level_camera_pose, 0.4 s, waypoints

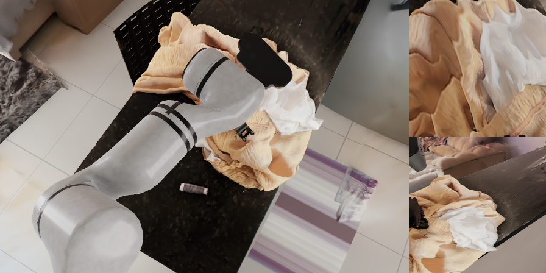R 346 522 171, -34 61 71, 90 0 43, 62. L 62 675 327, 13 95 30, 65 15 -75, 12. Camera 738, 0 91 41, 100 0 0
R586630293466561571590500543062 L515669332513595530565515425012

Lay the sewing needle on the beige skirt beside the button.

L514658329513595530565515425030
